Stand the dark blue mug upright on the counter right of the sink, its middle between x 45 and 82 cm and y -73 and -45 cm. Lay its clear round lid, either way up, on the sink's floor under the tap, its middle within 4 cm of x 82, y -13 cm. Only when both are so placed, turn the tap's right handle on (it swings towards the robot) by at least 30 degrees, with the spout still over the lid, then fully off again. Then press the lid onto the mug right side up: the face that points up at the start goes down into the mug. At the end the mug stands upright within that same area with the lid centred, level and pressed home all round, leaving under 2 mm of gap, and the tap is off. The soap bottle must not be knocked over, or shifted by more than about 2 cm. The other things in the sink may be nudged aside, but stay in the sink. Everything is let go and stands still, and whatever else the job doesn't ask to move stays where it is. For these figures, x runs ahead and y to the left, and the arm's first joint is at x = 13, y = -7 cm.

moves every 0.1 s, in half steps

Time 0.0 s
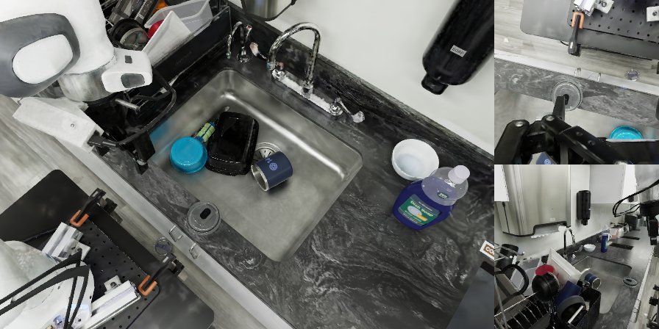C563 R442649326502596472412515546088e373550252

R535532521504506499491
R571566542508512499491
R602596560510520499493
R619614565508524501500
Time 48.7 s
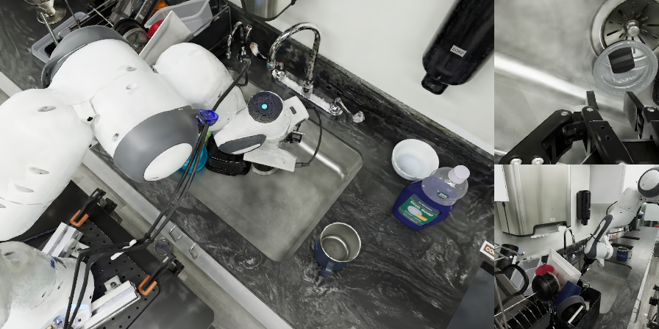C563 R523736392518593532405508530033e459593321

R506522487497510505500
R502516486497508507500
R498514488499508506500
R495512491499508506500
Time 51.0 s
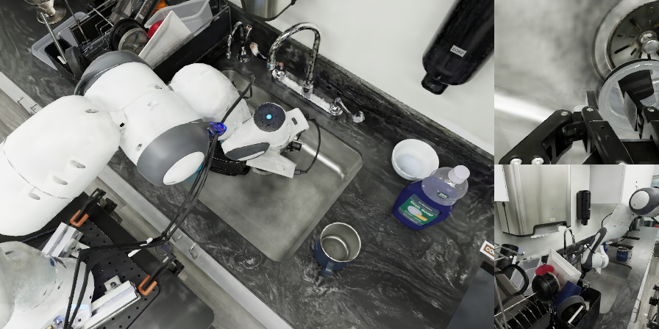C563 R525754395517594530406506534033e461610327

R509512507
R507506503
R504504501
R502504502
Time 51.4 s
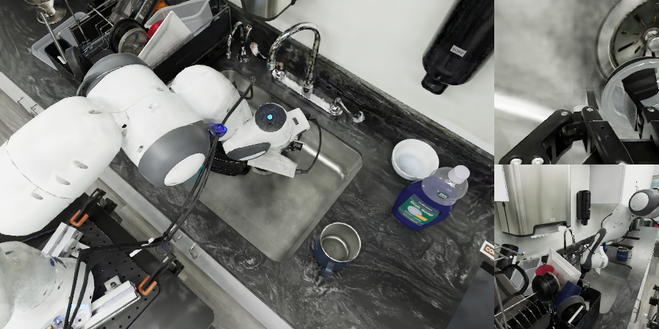C563 R526754395517594530406506534033e461611327

R502504500
R502506500498498500467
R502504500498498500467
R502502500498498500470
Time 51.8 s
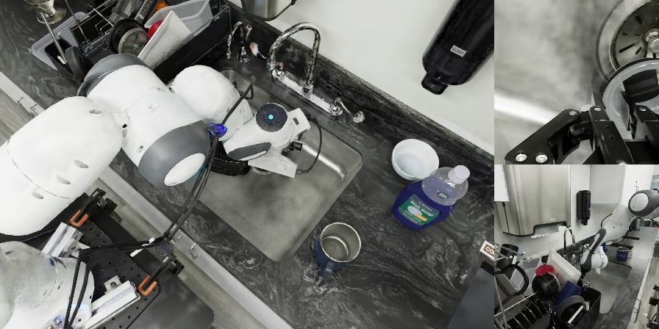C563 R526755395517594530406506534017e461611327

R500500500500500500479
R500500500500500500488
R500500500500500500492
R500500500500500500492
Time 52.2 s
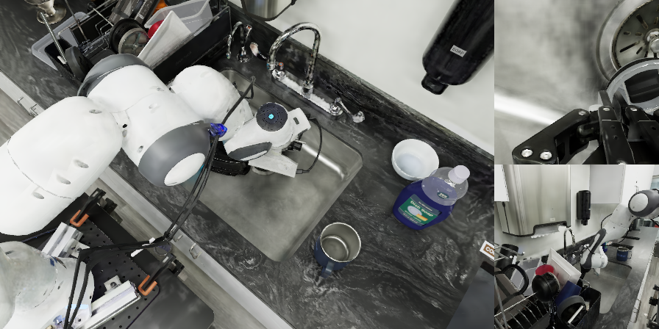C563 R526755396517594530406506533009e461612327

R500500500500500500492
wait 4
R497486494
R495472491
R492458485
R489444481
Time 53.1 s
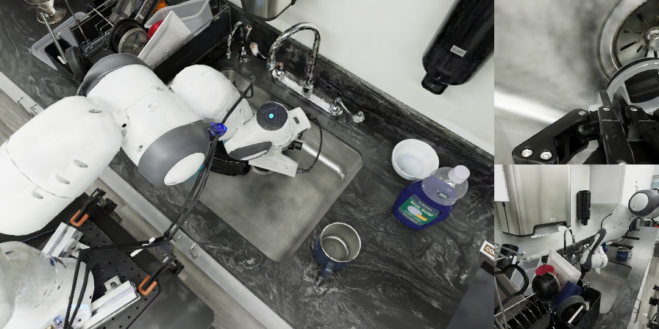C563 R526754396517594530406506533009e461611327

R487448480
R487458480
R487470482
R487478484
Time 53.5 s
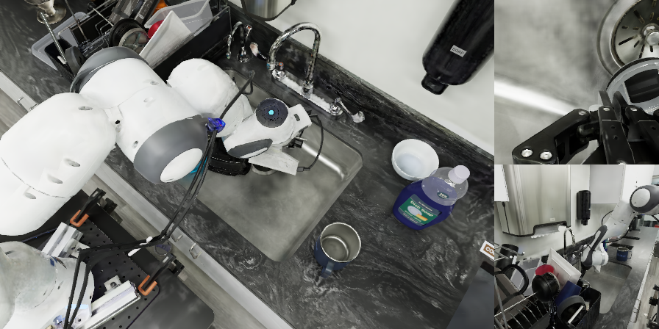C563 R526750395517594530406507533009e460607326

R488482486
R490482485
R492482489
R493484493
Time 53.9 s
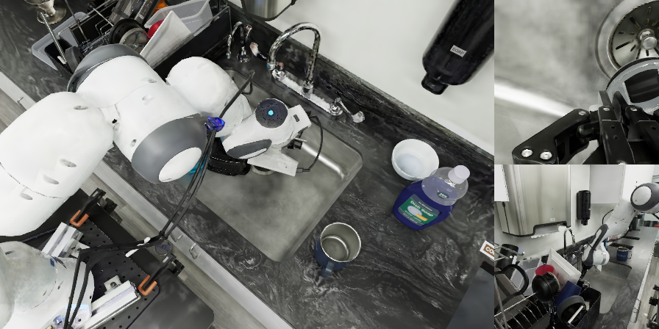C563 R525749393516594529406506533009e460605326

R496490499
R496496501
hold
R502504502
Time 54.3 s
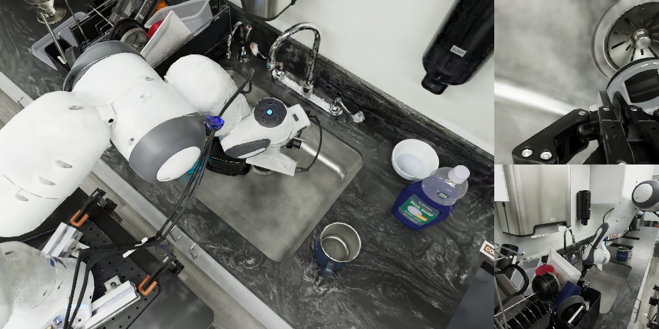C563 R524747393516594529406506533009e460603325

R505506503
R505504503
R505504503
R505504503
R505504503
R505504503
R505504503
R505504503
R505504503
R504504501
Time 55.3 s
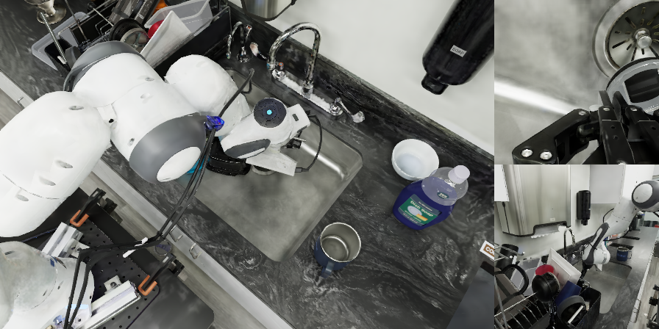C563 R525747393517594530406506533009e460603325

R502504502
hold
hold
hold
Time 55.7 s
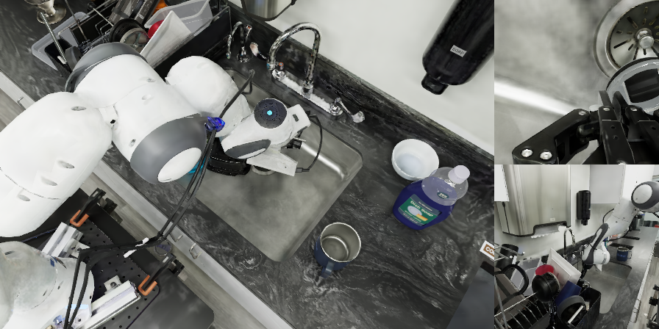C563 R525748393517594530406506533009e461604324

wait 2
R506464473504504501492
R512428446509506503492
R514396417511510504492
R511372395511510506492
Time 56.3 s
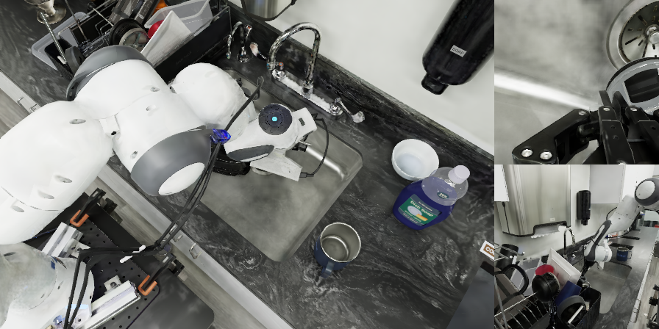C563 R530741388518592534407504538009e463599318

R503362386507514507492
R495360383503516508492
R487366385498520510492
R479372388496524513492
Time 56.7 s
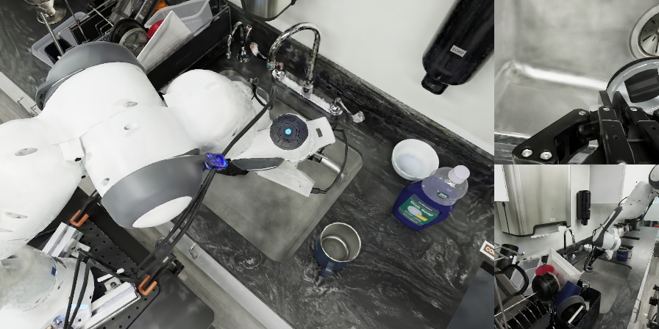C563 R536725374521591536411502546009e464586305

R477376386492530515492
R481378384489534518492
R484380379487540518492
R486380379485544518492
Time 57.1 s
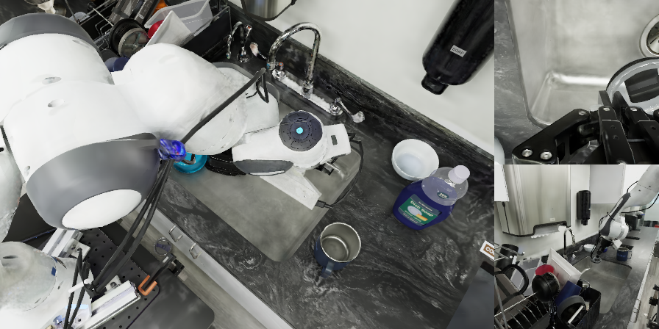C563 R540707357522593529420500560009e454570300

R486382381485546518492
R485386383485546518492
R488396376485546520492
R493408370483548521492
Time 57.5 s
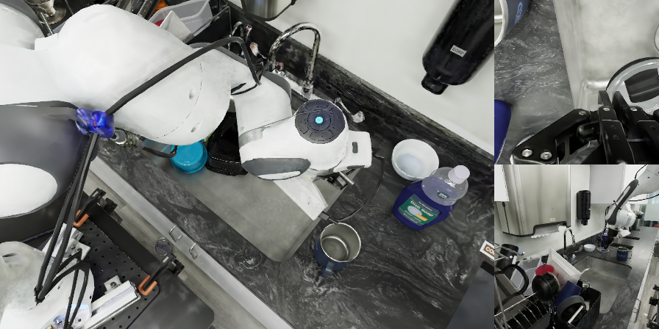C563 R543693343521596520433499574009e444560299

R498428361483548523492
R503444358481546523492
R511464357483544523492
R521478357483544523492
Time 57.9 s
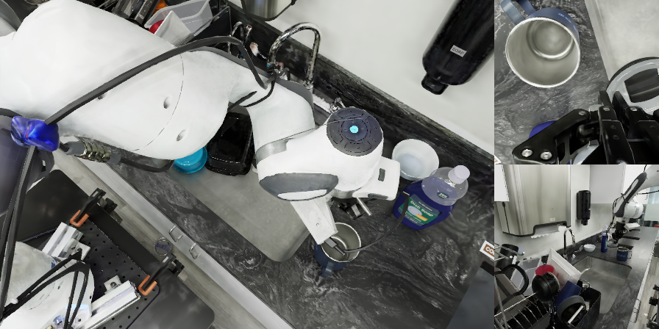C563 R546684322516598510450499587009e440556295

R522490373483540523492
R521498386485536520492
R519504408487530518492
R515508425486524514492
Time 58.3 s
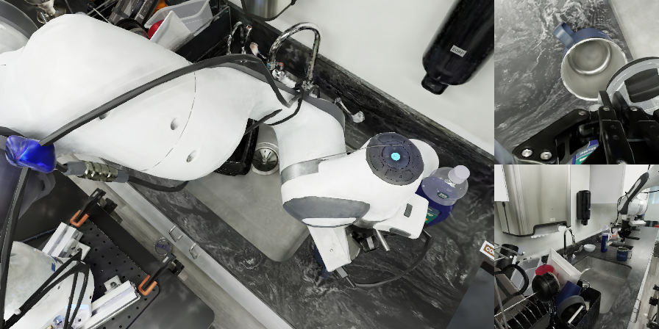C563 R550682306509600504465499594009e442557293

R508506444488518512492
R504504457490514512492
R497502468489512510492
R494500473491510507492
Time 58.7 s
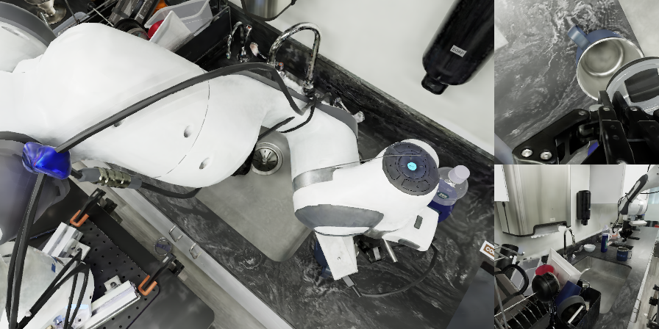C563 R553683301506600502470500595009e445559293

R491498477491508507492
R489498477491508507492
R489498477491508507492
R489498477491508507492
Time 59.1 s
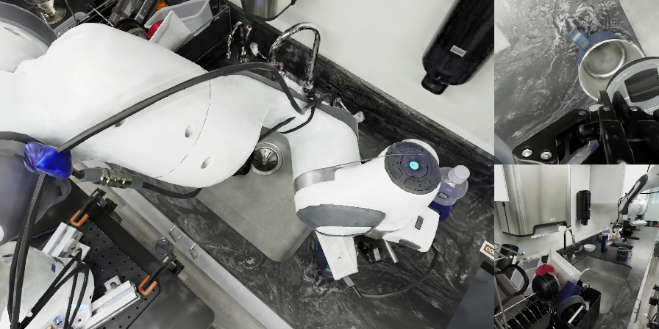C563 R552683300505600501471501596009e445559293

R491498481493506505492
R496498488496506503492
R497500494
hold
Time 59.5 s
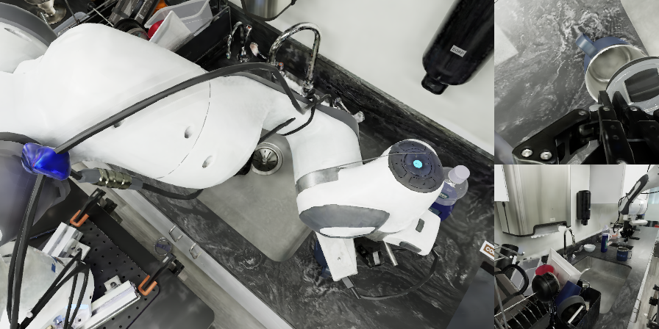C563 R552682298503600498473503596009e445559293

hold
hold
hold
R498514488497498507492
R496526474494498515492
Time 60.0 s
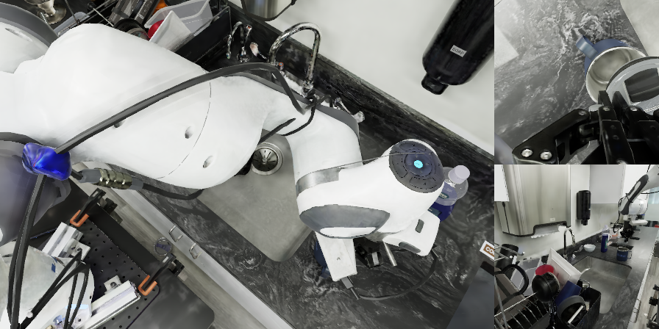C563 R551683297501600498473503596009e446560293

R500536470492498517492
R505540469492500515492
R509538480495498509492
R511534492
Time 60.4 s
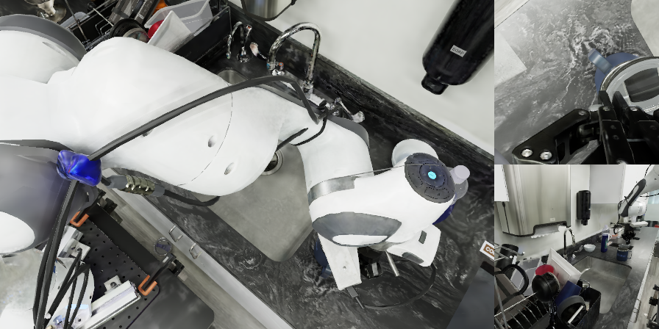C563 R550688293494600494474504596009e450563293

R512524500
R515516506
R520510509
R520506511
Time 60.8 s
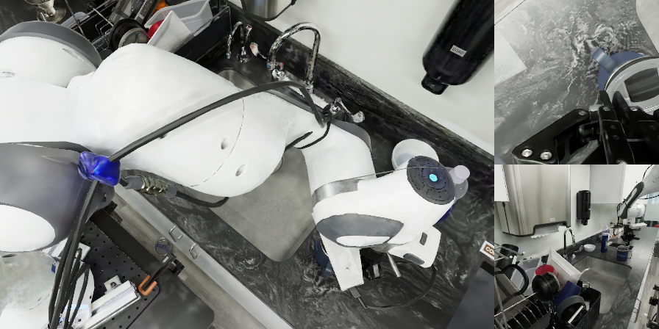C563 R552691293494600493473505596009e452566294

R520504513
R518506513504498497492
R512508510507500491492
R505510509511500482492
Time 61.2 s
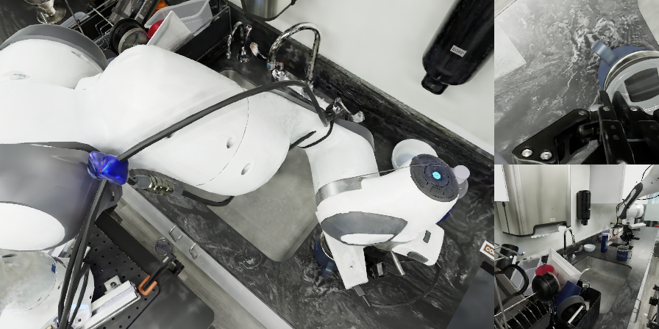C563 R553691294494600493473506596009e453567295

R503512508515500476492
R493512507518500471492
R485506506520498471492
R481500505522496468492
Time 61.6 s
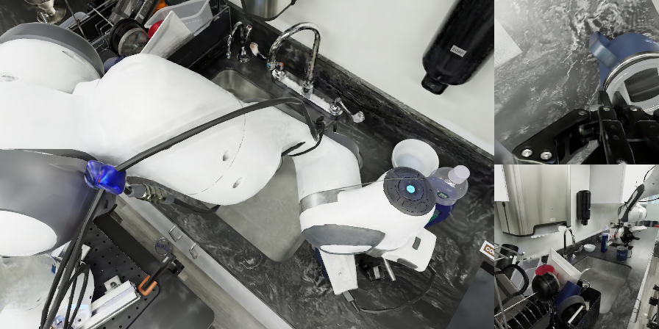C563 R556695294507600498475504597009e452565293

R478500501517496475492
R476500502513496482492
R478500501508496487492
R482502501508496489492
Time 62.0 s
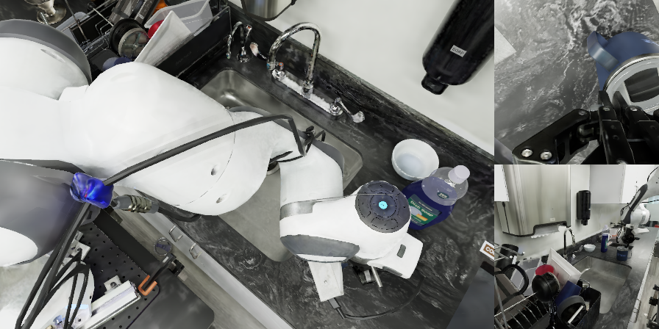C563 R554696294513599502475502597009e450563291

R484500498507496491492
R486500498505496493492
R486498498505496493518
R488498500505498495518
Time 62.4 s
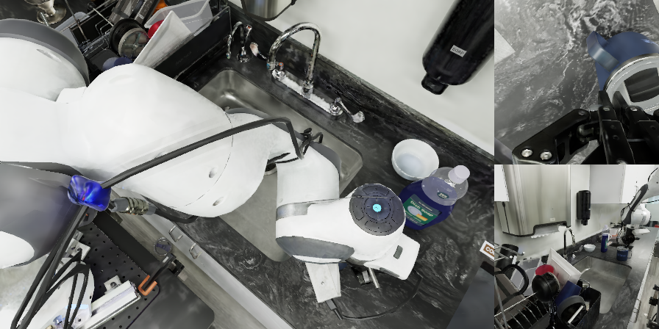C563 R553696294515599503475501597013e449563290

R488498498505498495517
R490496499505498493509
R492494501503496493500
R492492503
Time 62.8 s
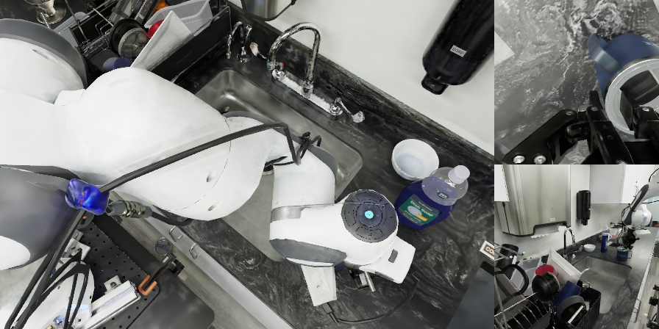C563 R552697293517598504474500597026e449562290

R496492503
R498494502
hold
hold
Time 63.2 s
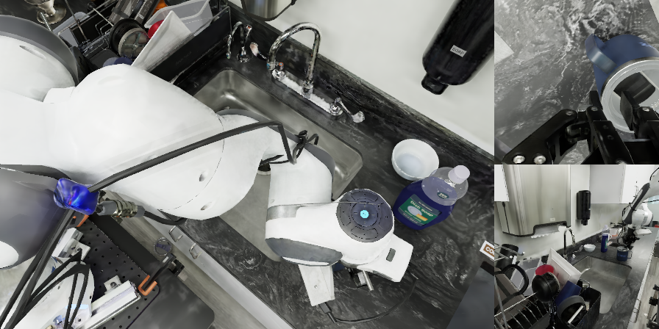C563 R552695294518598505473500596026e448561290

R502504500
R504486499
R504466499
R498456516498500510540
R493452531495500519540
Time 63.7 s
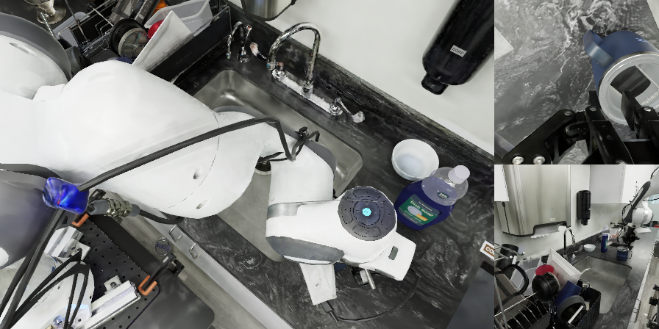C563 R552692295517598506472499596033e446560289

R489464538491500524540
R493476533489504522532
R495490523489504520523
R496498513489504518515
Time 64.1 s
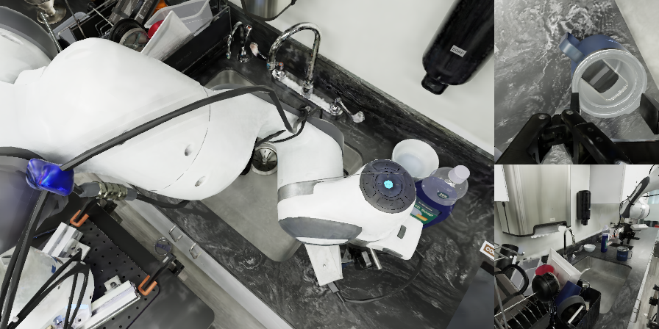C563 R550688302509599506471497596066e445559291

R499500506489506518507
R503502504488506516500
R505504505486506516500
R508506501486504512500
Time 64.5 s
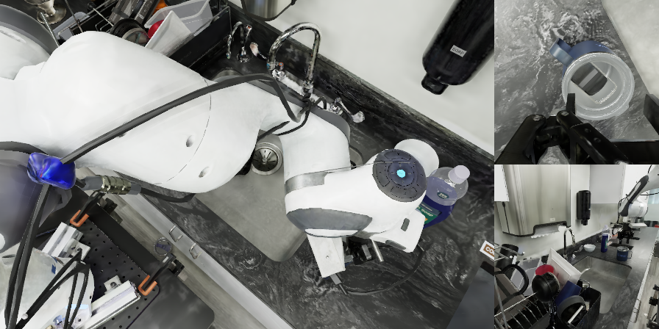C563 R548687304504600506471496596069e445559291

R510508497487504510500
R509510493487504508500
R508508489489506506500
R508508487489506506500
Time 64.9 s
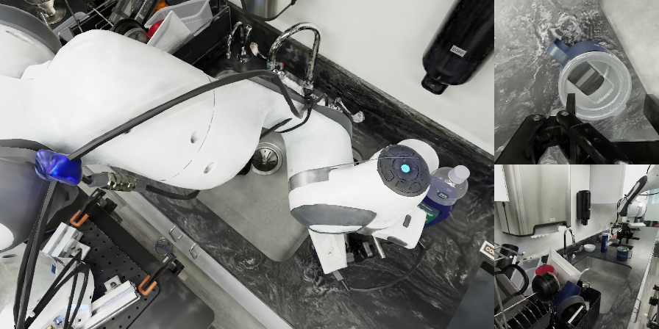C563 R548687305502600505471496596069e446560292

R508506489489506506500
R507506493491504505500
R508506497494504503500
R504504499
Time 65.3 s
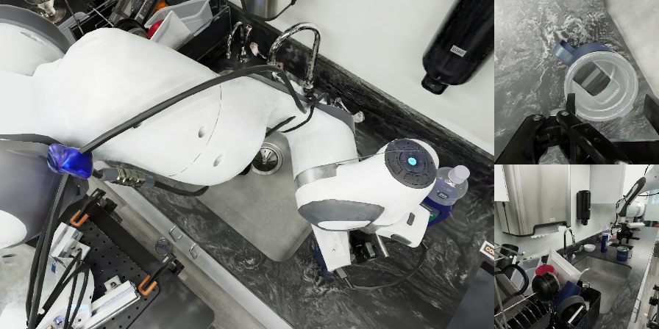C563 R549688304500600500473499596069e447561294

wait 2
R498496498
R498496498
R496496501
R496498501
R496498501
R496498501
R496498501
R496498501
R496498501
R496498501
R496498501
R496498501
R496498501
R496498501
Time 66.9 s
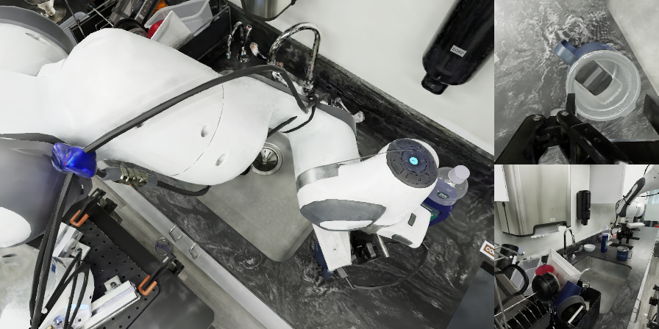C563 R550688303499600500474500597069e447562294

hold
hold
hold
hold
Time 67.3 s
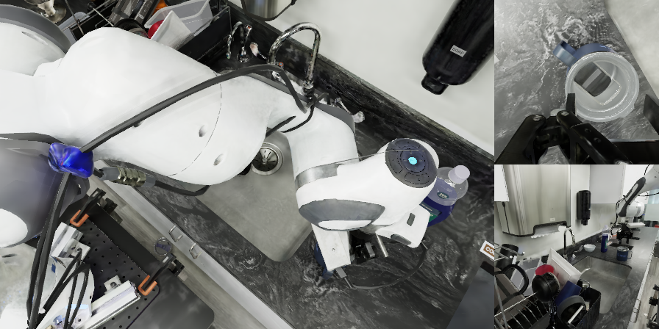C563 R549688303499600500474500596069e447561294

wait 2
R504508499
R504516499
R506524499
R508530499
R512534500
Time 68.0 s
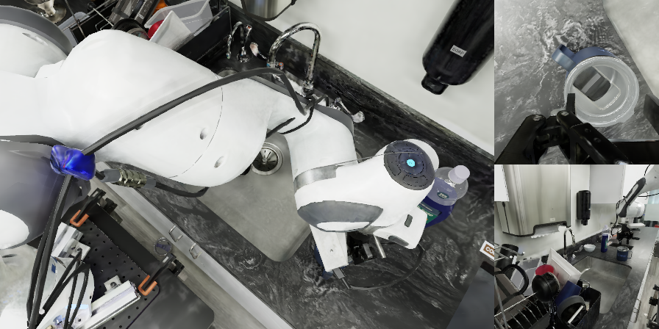C563 R548689303498600500474499597069e447561294

R516538502
R520540501
R522540501
R522540501
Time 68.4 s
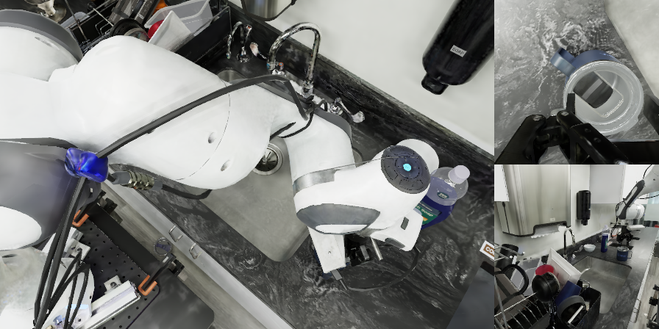C563 R548692303497600500474499597069e449563294

R523540503
R523540503
R523540503
R523540503
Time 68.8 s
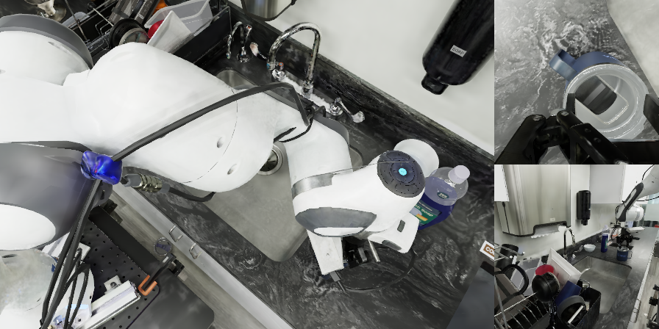C563 R548696303497600499474500596069e450564294

R523540505
R523540505
R523548505
R521556505
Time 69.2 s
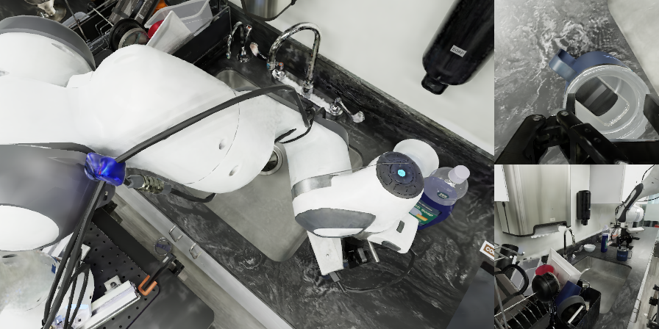C563 R548697303498600500474500597069e451565294

R521564503
R521572503
R500500500500500500500
hold
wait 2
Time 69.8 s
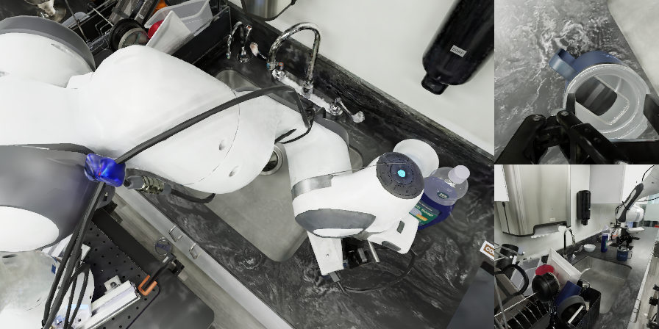C563 R548697303498600500474500597069e451565294

R500484500
R500468500
R498448500500500500519
R496434499500500500519
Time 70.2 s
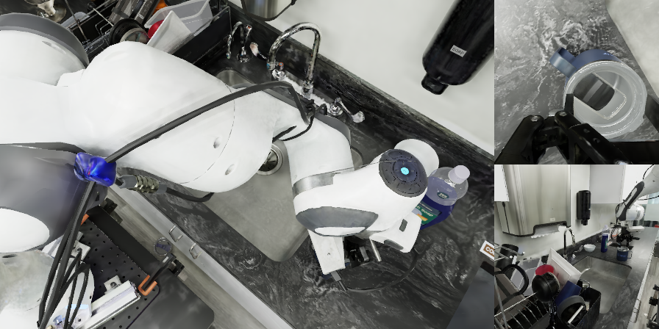C563 R548693303498600501474499597076e449563293

R488420498498500500517
R479414497498500500508
R469408495
R463406495
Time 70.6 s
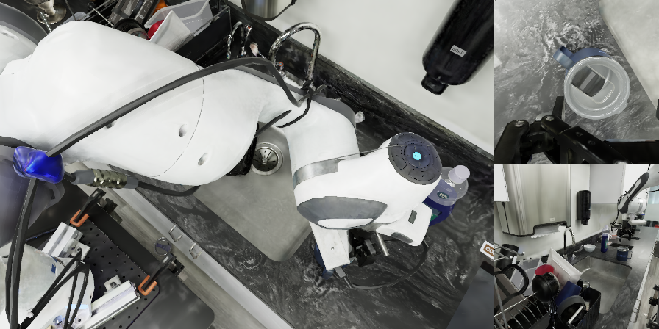C563 R546680303498600501473498596089e443558291

R461406494
R459406494
R469434495
R479464495
